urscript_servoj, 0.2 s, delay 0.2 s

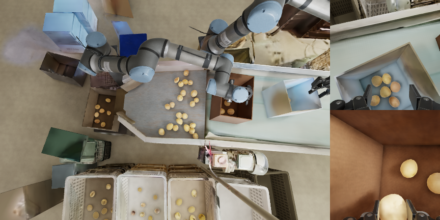R joints -24 -154 -27 -88 114 -12, 382 408 613, -35 19 -92, 91 -17 -38, 41. L joints -28 -109 -77 -89 66 88, 503 809 778, 33 -26 -91, -44 -89 10, 58. Camera 687 -26 1725, -19 2 -98, 11 99 -1
servoj([-0.4195, -2.6855, -0.4637, -1.5366, 1.9824, -0.2135]) # right
rq_move(136) # right
servoj([-0.4924, -1.9097, -1.3388, -1.5448, 1.1452, 1.5309]) # left
rq_move(86) # left

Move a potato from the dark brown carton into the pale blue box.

servoj([-0.4226, -2.7574, -0.4299, -1.5299, 1.9768, -0.2196]) # right
rq_move(88) # right
rq_move(87) # left
